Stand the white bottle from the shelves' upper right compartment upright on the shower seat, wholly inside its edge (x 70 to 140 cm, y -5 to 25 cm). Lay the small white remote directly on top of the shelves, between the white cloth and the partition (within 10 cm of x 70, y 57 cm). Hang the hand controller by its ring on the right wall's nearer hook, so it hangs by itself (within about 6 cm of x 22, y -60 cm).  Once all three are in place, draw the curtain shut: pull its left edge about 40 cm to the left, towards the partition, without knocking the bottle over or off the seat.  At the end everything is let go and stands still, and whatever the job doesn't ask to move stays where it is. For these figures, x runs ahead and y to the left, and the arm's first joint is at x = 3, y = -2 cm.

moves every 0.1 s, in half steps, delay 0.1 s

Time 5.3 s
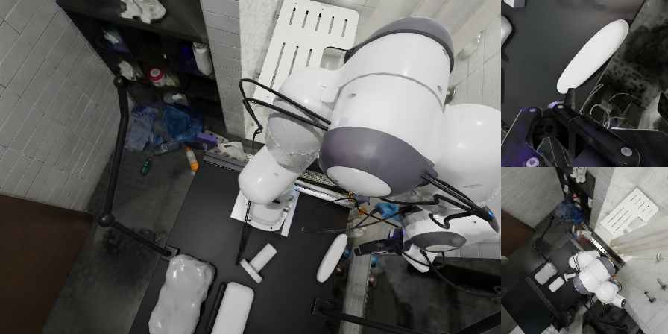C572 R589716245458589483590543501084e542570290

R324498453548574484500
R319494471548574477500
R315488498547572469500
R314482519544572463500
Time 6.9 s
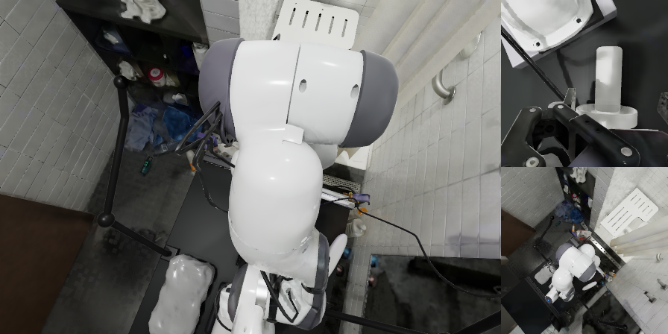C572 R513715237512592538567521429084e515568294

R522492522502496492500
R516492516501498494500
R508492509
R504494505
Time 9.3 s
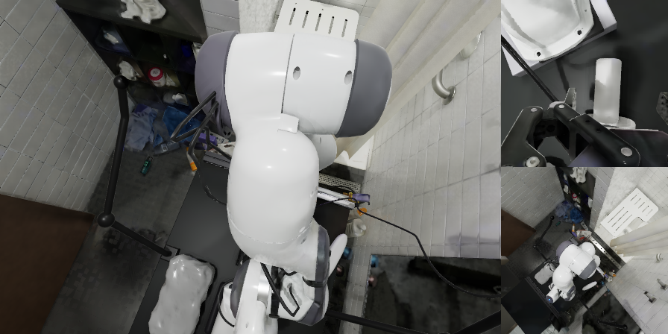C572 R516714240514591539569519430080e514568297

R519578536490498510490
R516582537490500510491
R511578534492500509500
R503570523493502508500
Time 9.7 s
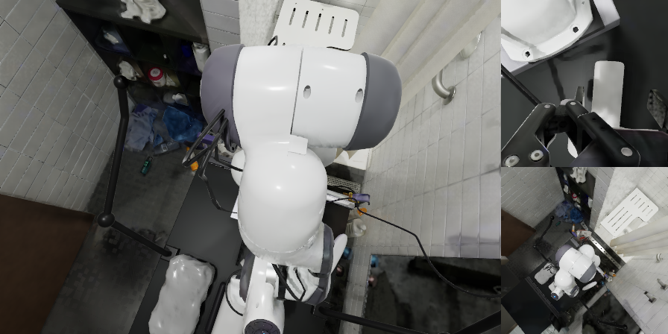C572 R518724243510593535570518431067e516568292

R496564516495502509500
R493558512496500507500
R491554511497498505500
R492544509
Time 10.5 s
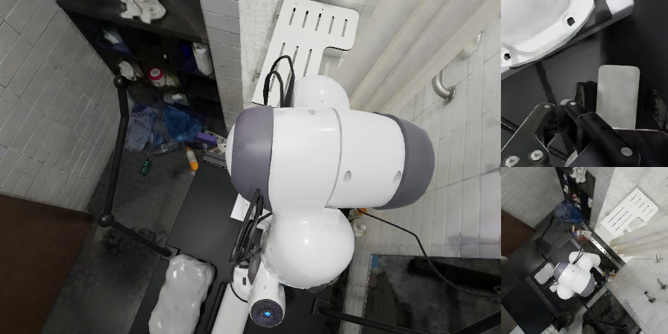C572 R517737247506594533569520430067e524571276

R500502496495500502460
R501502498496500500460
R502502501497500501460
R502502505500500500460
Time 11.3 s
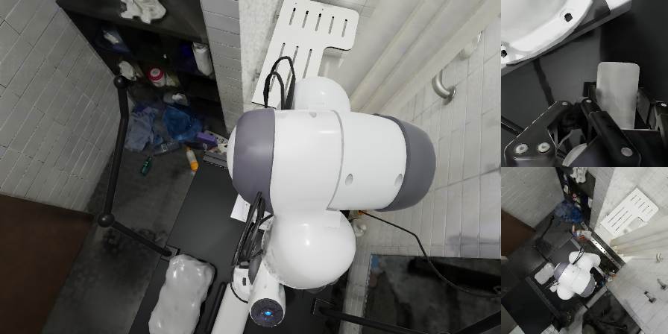C572 R517737246506595531569519430043e524571275

R502500505
R502500505
R502500505
R502500505
R502500505
R502500505
R502490505
R502478505
R502452505
R502424505
R542410499502486501490
R580404493502472501490
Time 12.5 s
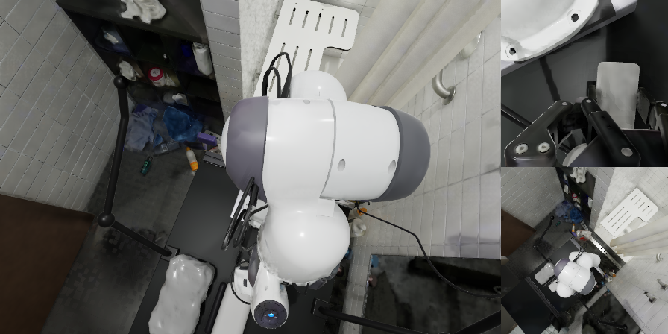C572 R517734246503594533570521432043e522570280

R628412490502450505490
R657424490500434512490
R673434499496422516490
R674438505490418517490
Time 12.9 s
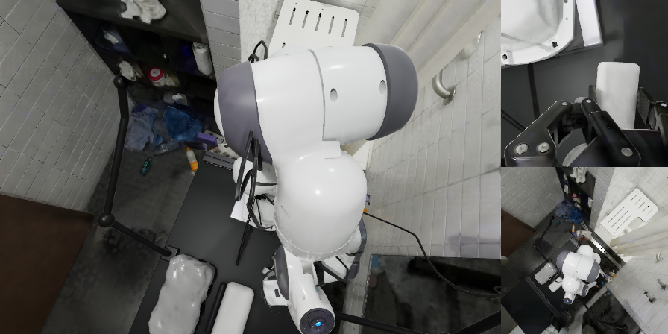C572 R536724245494595532585521452043e521568292

R663440528485418514490
R653440546482418511490
R636438577481418505490
R621436599479418500490
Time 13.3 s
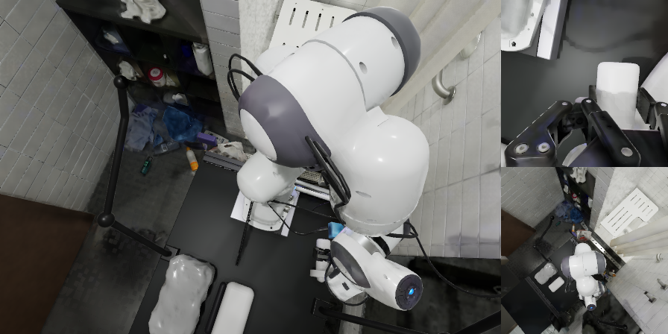C572 R564719250479596519597522492043e525567297

R612428610478416494490e412504574
R604422617479418488490e398508566
R603412614482418483490
R604406608485416482490
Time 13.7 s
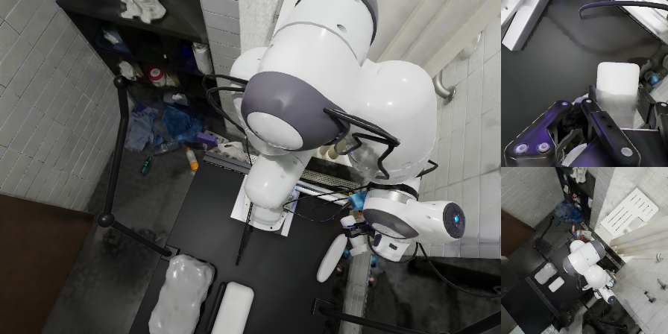C572 R585712268480598501593518533043e520567304

R608400601492416482490
R615396597495416484490
R623396595503416486490
R629398596506416490490
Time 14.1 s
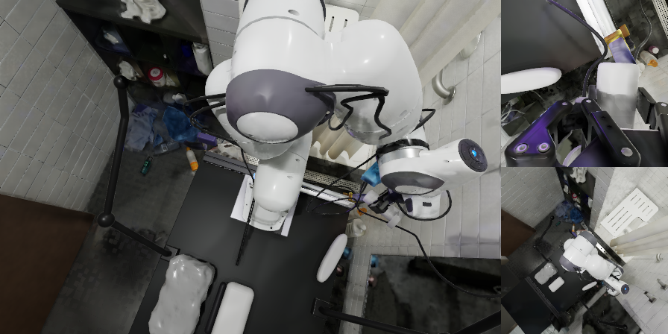C572 R603701286494599491572511569043e511568307

R635406595510418494490
R639412595513422498490
R639424591513444505490
R640434582512466511490
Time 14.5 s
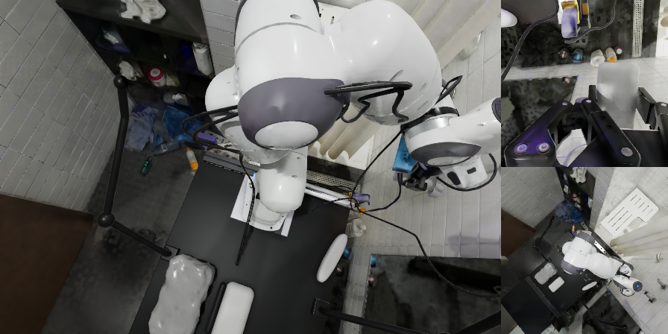C572 R622688303505600495538503592043e514568305

R629452548509484512490
R618466519506492513490
R590480496503498511490
R566484485501500510490
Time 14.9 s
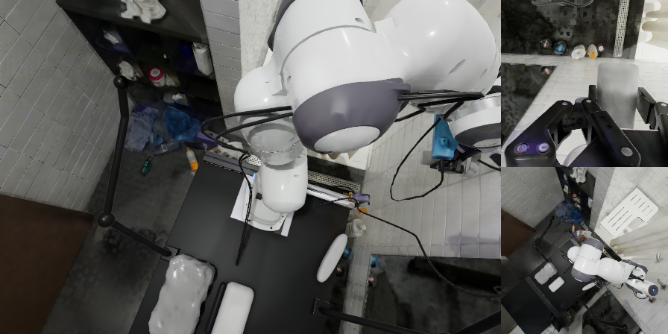C572 R641681312504600500527499596043e528567304

R540486482500500509490
R521482480499500506490
R509482480499500506490
R503480479
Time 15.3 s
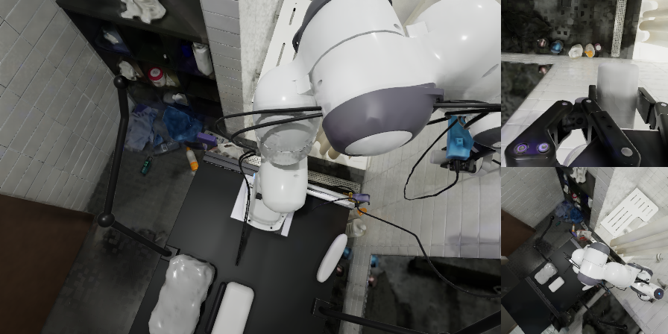C572 R646682313502600501527498596043e535568303

R501480478
R501480478
R502484480
R502490485
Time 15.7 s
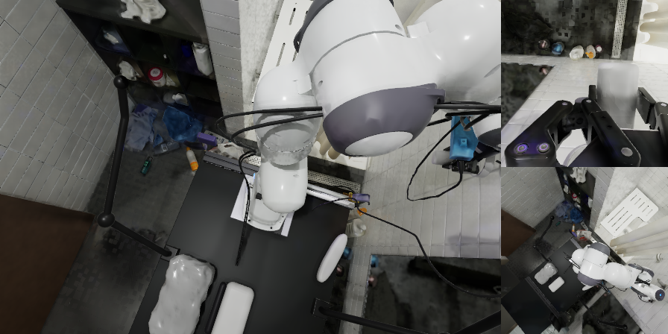C572 R646680311501600501527499596043e536568303

R499496493
hold
hold
hold
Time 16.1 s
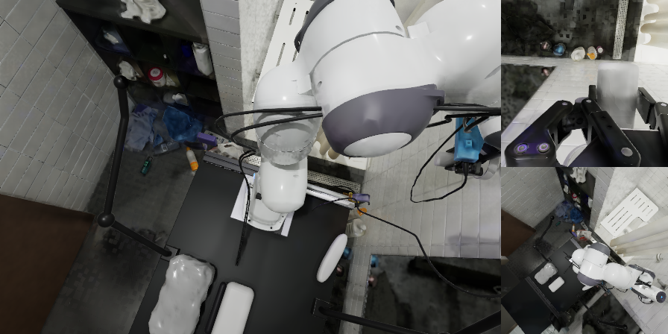C572 R646679310500600501528499596043e536568303

R511500497
R521496496
R538492489
R552488486
R559486481
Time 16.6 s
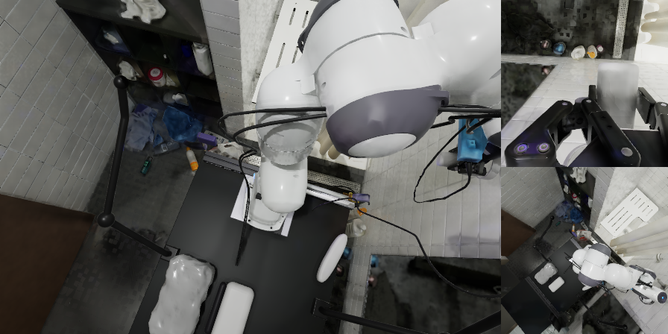C572 R649678310500600501527499596043e538568303

R565486479
R565490479498500499490
R564492481497500498490
R553504484494500490490
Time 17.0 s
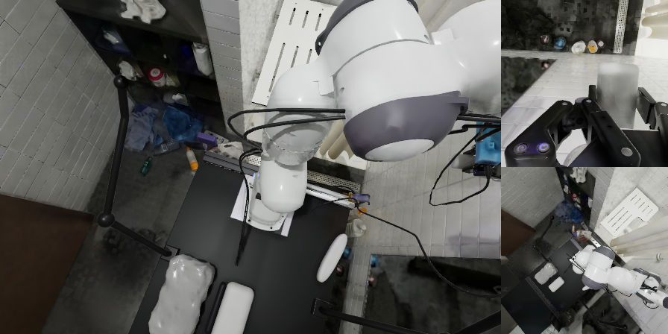C572 R657676307501600500528500596043e543569302

R545512486494500483490
R540520490492502477490
R537524491492502473490
R530528492492504470490
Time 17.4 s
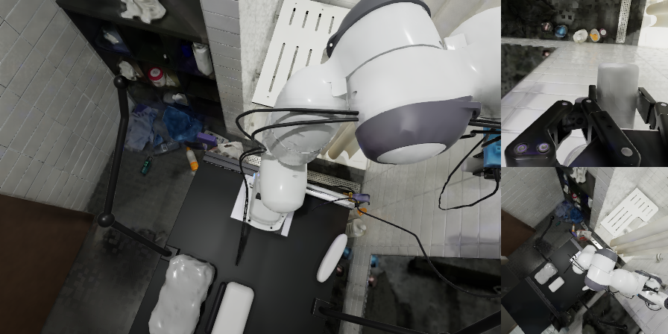C572 R664677305507600497526501596043e547570302

R525528493492504470490
R516524495494504474490
R510518499496504479490
R504510500499502486540
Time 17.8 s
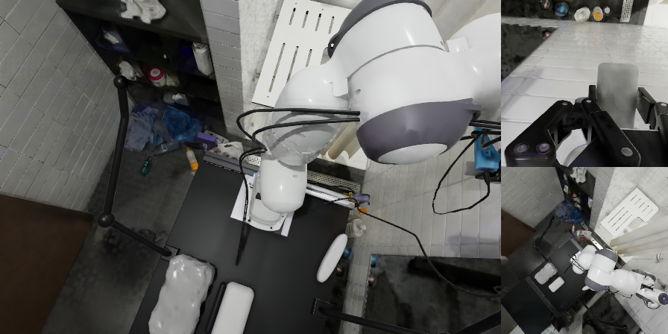C572 R668680304518598494526501596043e547571302

R497506501499504490540
R495506502499504493540
R495504502499504493535
R495504502501504494526
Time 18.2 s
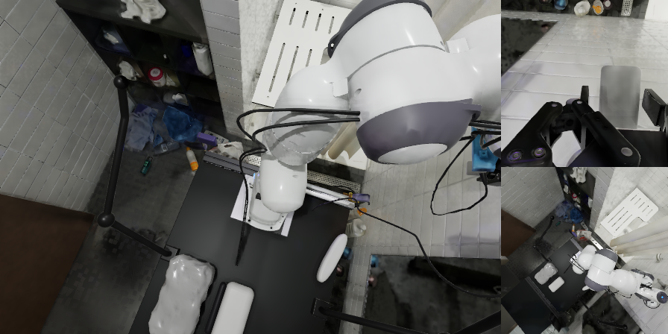C572 R669681303521598493526501596061e547570302

R493504501500502496518
R493500501500502496510
R494496499
R494494499
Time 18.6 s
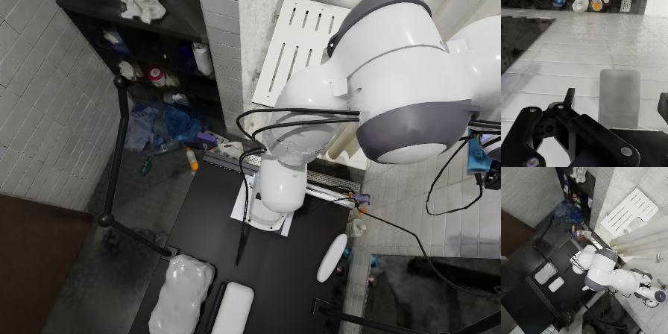C572 R669682304523597493528500596084e547570302

R496494500
hold
hold
hold
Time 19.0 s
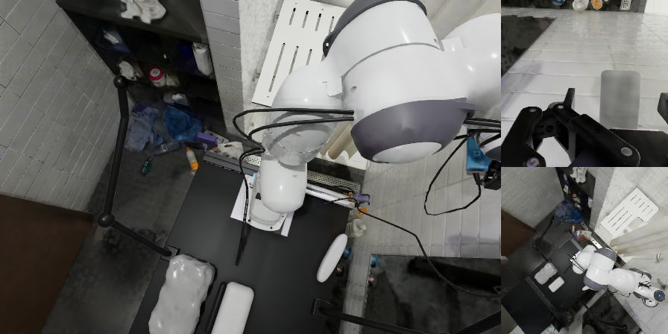C572 R668681304524597493528500596084e545570302

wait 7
R487496506
R471488511
R440474521
R411458528
R386452530501496503500
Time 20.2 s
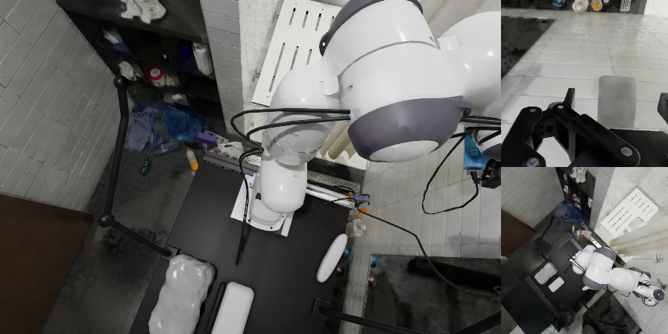C572 R666681305524597493527500596084e543569302

R370450527502494505500
R350492493504474518500
R339534459507452529500
R335570429506436538500
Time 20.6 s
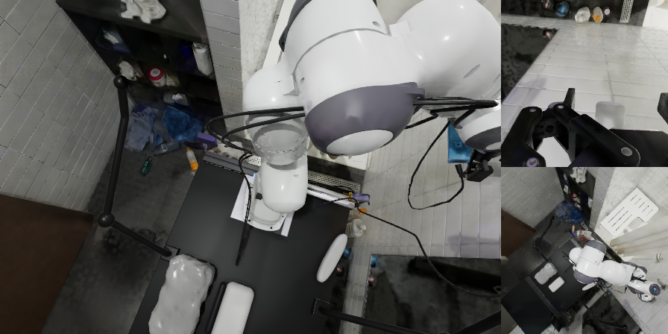C572 R650677307520598493521502598084e529567303

R338588417506428542500
R343590416505424544500
R347586420502422545500
R351578413497422542500
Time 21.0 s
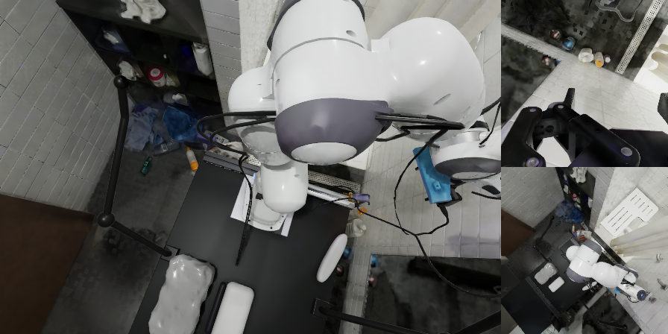C572 R624693292497600497482502598084e523567300

R355574404491422541500
R359572392484422539500
R361568384481422538500
R369562382480426535500
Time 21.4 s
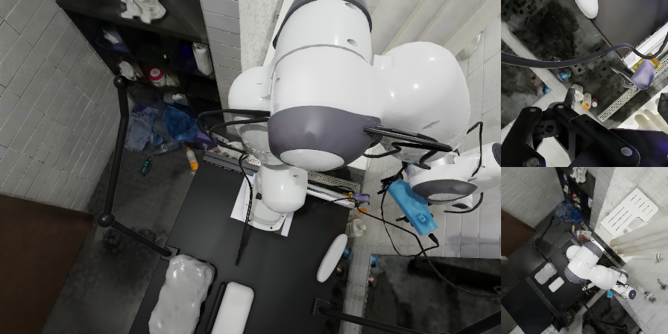C572 R605703279482597487450502586084e523567298

R378558382479428532500e498500487
R397552393482442524500e499500486
R409548405487454518500
R425544418494470510500
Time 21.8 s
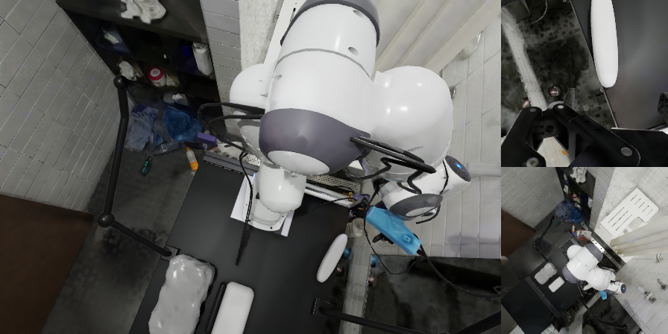C572 R587712261473590467423501564084e523567297

R432540425500482504500
R450532442502490501500
R464524454504494500500
R483514474
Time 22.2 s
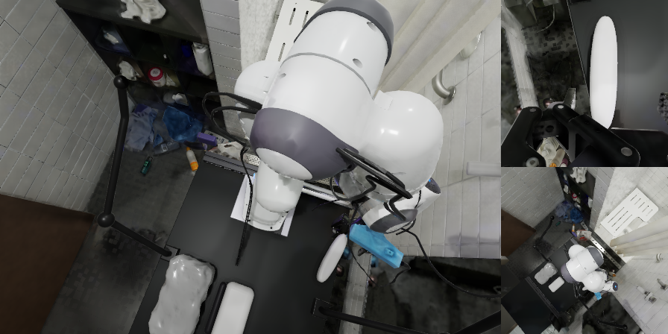C572 R576717251474588461418500557084e524567295

R495506484
R501502489
R501502489
R501502489
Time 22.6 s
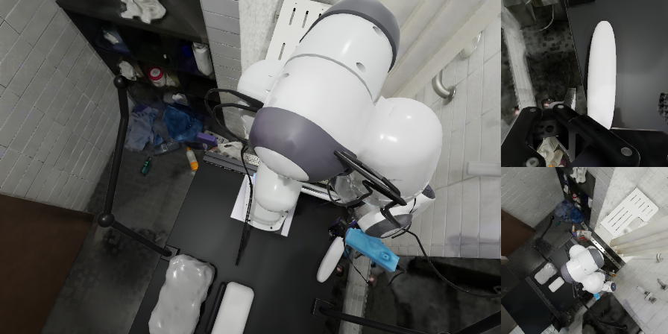C572 R575719250474589462417500556084e524567294

R501502489
R500500491
R502500492
R503498495
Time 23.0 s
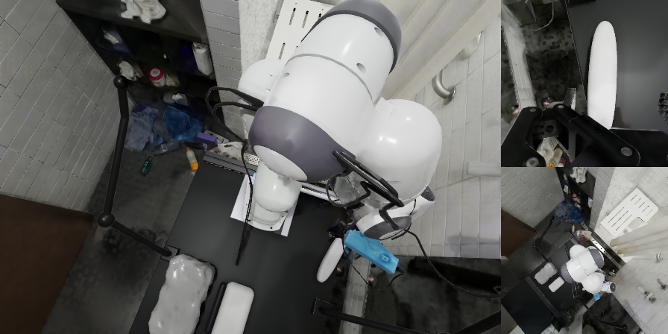C572 R575719249474589463417499555084e524567294

R504498498
R504498498
hold
hold
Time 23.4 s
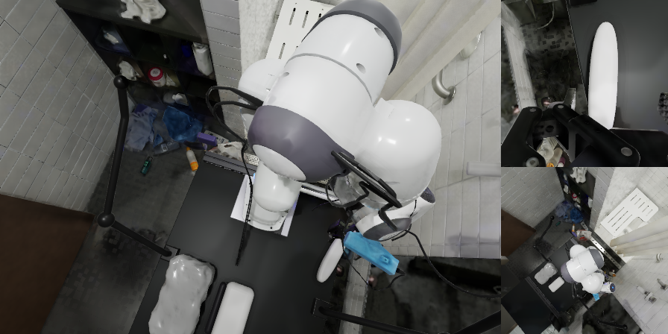C572 R575719248475589463417499555084e524567294

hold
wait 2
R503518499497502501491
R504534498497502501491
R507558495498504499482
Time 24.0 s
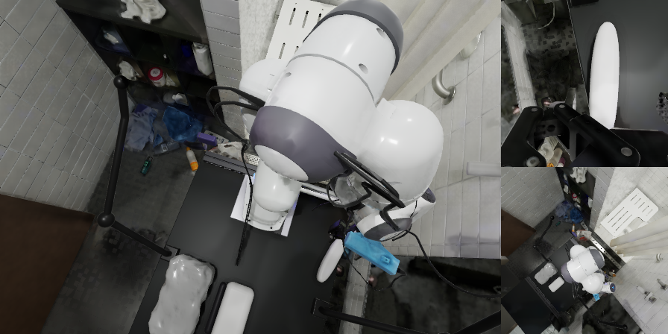C572 R575719248475589462416499555078e526567294

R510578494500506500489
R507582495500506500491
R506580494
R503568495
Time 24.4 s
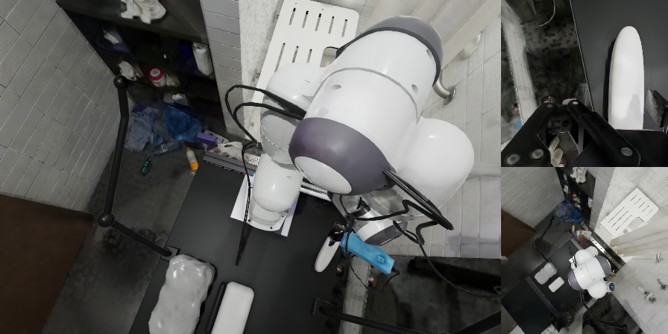C572 R576729248475589463417500555063e538569290

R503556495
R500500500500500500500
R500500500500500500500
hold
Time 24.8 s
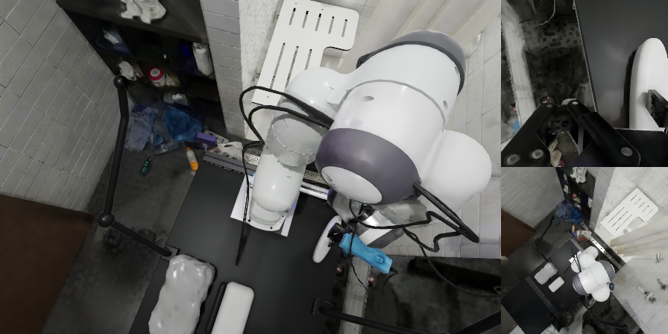C572 R577731248475589462416499554064e544571288

hold
R500488500
R500478500
R498464508500500500508
R496452516500502500508
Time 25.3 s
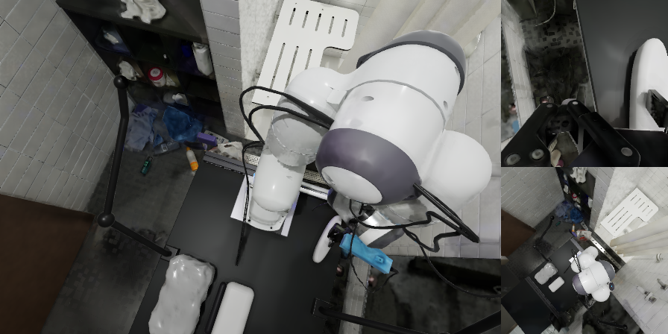C572 R577731248475589462415499553065e544571288

R487454539499504502506
R477460561500504504500
R469468579501504507500
R468474585501504507500
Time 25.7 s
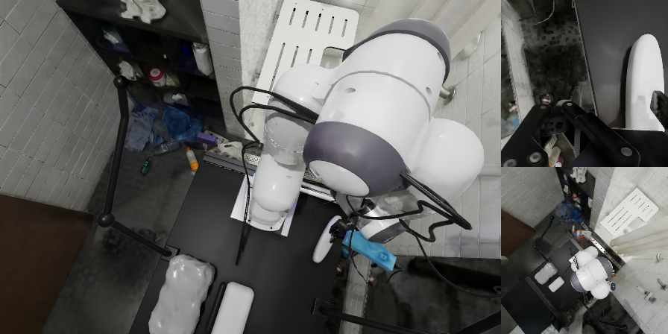C572 R578728252474589463416498554072e539569291

R471478571499504506500
R474480554499504506500
R477480533
R480482519
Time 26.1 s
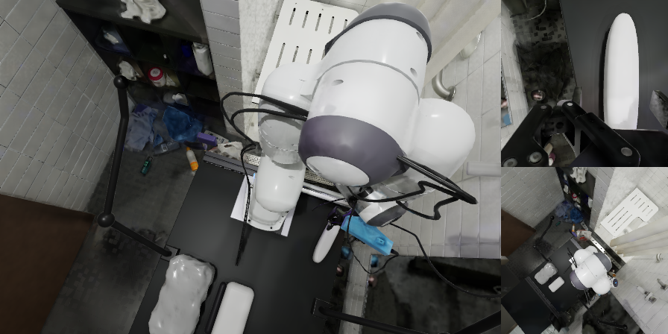C572 R576727261471589464416495554071e536568294

R483482513
R482484511
R485484510
R485484510
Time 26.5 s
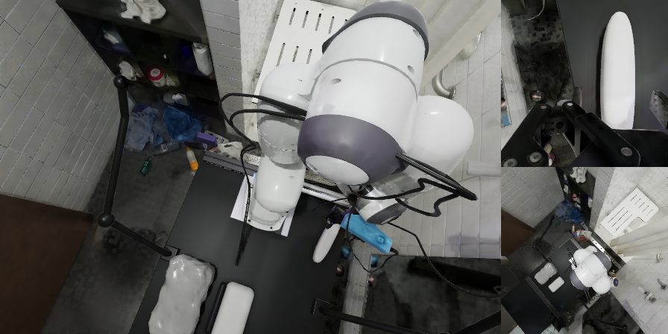C572 R575726261471589464417494555071e536568294

R488486509
R492488507
R495492504
hold
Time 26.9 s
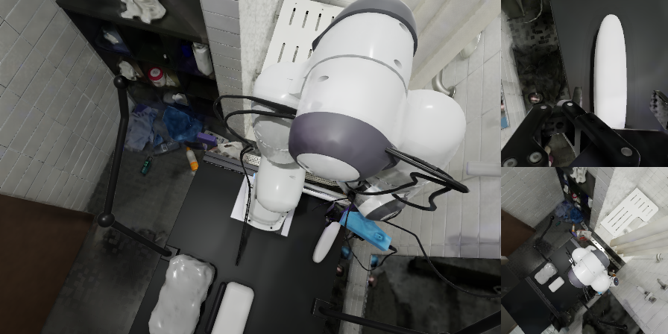C572 R574725263470588464417495556071e533568295

hold
R502504497
R502504497
R502504497
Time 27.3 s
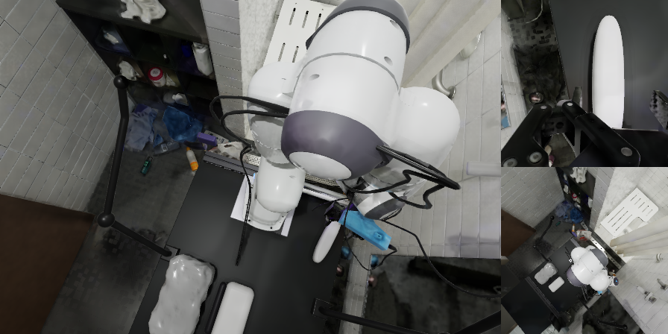C572 R573724263470588464417495556071e531567296

R502504497
R503504499
R503504499
R503504499
R503504499
R503514499499498497496
R504524500498496492500
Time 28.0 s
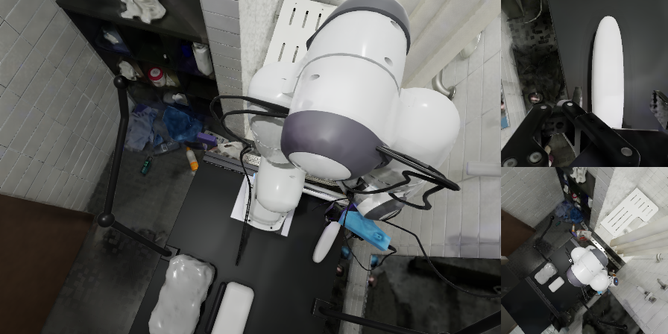C572 R573724263470588464417494556071e531568295

R506536501497494489493
R503544502497496489500
R498552503499500490500
R498556503501502494500
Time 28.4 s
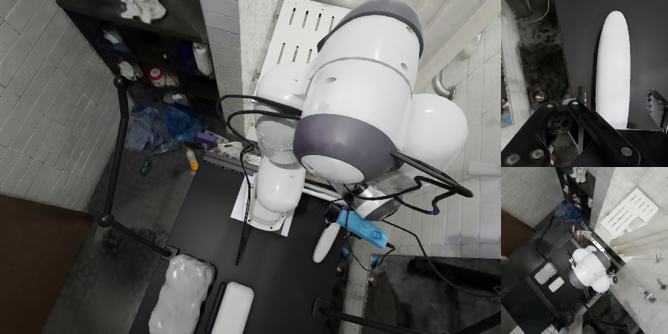C572 R574728263474588461415498553063e536568294

R500554500
R504552498
R505542498
R505534498
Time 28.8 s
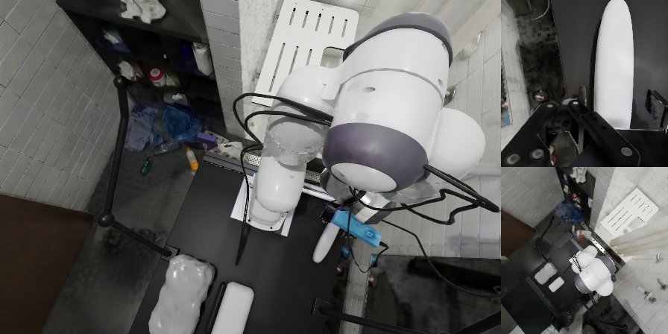C572 R573734263474588461415499553063e544570292

R504524500
R504516500
R504510500501502494500
R504506500501502494500
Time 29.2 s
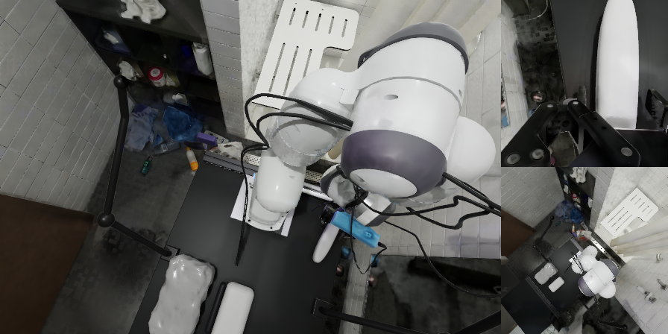C572 R573737263473588461415498553063e550572291

R504506500501502494460
R502506501503502495460
R500504500502502497460
R499502502501500498460
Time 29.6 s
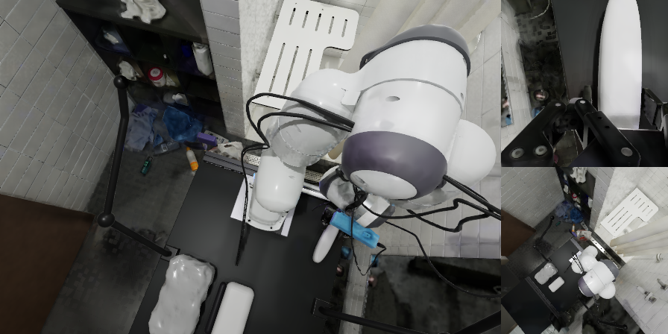C572 R574737263476589462416500554044e550572290

R499500502500500500460
R499500502500500500460
R499500502500500500460
R499486502500500500460
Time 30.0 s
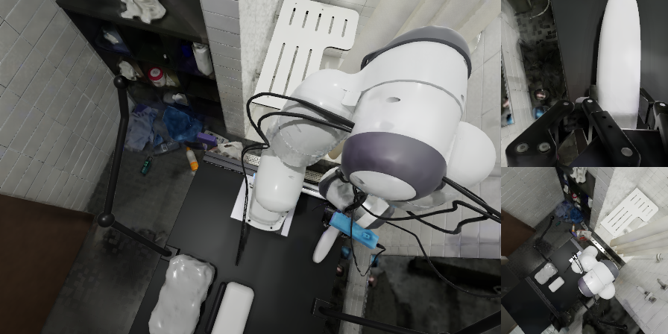C572 R574737263476589462416500554041e549572290

R499472502
R507438504
R515404506503498499490
R536364518504498498490
R549338530505496496490
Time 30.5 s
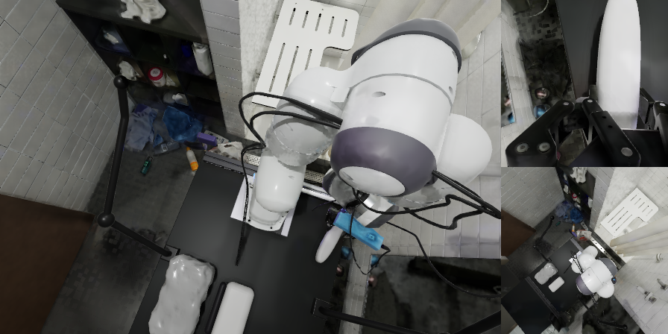C572 R577733263475590464417499555041e543570292

R557324569508494493490
R555322605511494493490
R538350652513482494490
R522378685515468495490
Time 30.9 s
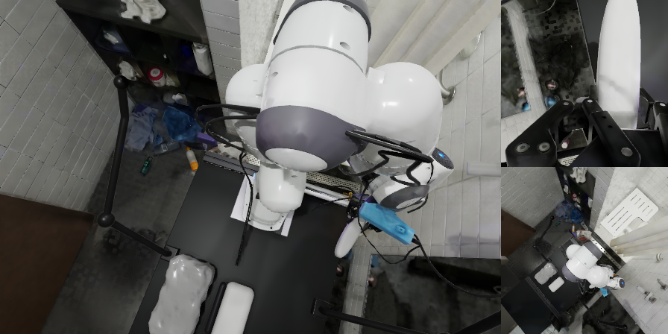C572 R589708272480592466417502555041e517568298

R493420710515450497490e365532458
R471452721517438498490e400530441
R451476723517430503490
R439488721516426504490
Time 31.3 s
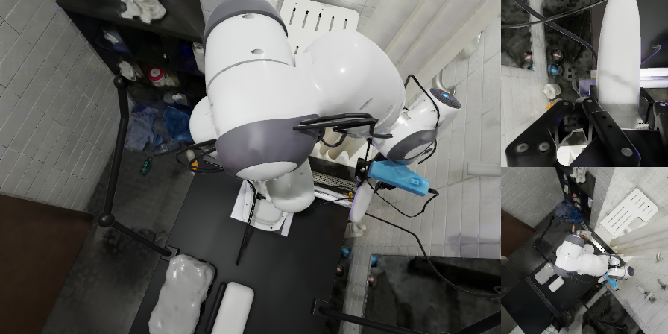C572 R593699299491594467407503536041e504570296

R422492714515426506490
R412496708515426506490
R389500695512424507490
R372502685512424507490
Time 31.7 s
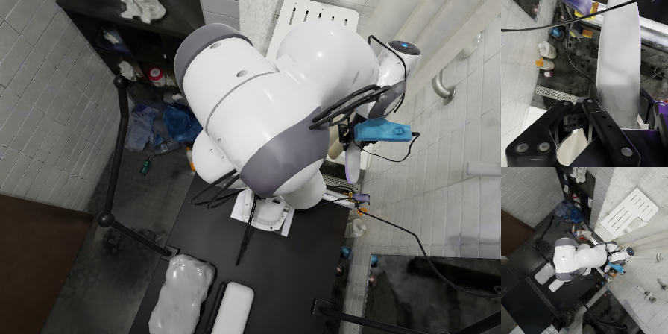C572 R584698330502596471400502501041e502571290

R347504664511424509490
R329508647511424509490
R313510626508424509490
R303512611507424508490e535500467
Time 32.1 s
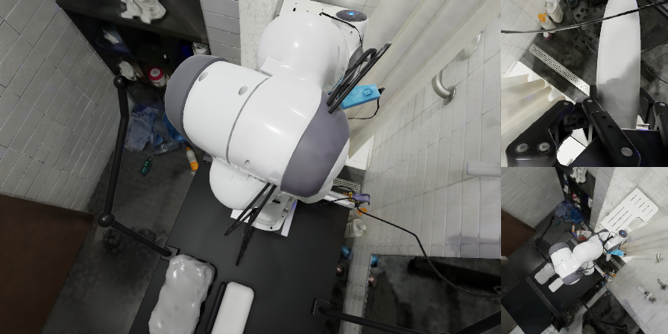C572 R565699356511597478406502465041e504571286

R297514603504424509490e543494490
R294516599502424508490
R293516601500426509490
R294516604495426509490
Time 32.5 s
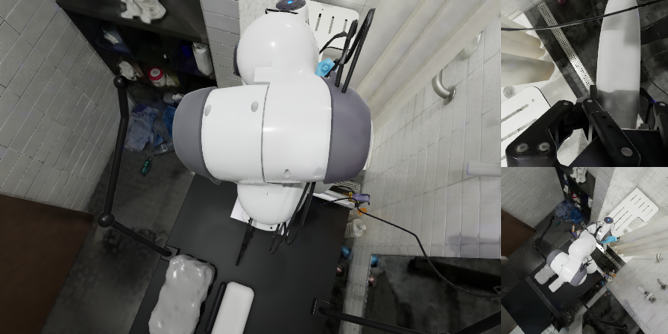C572 R538700372518597486426504433041e509570284

R290518606492428509490
R290520606491428508490
R290522606490426506490
R292524607489426503490
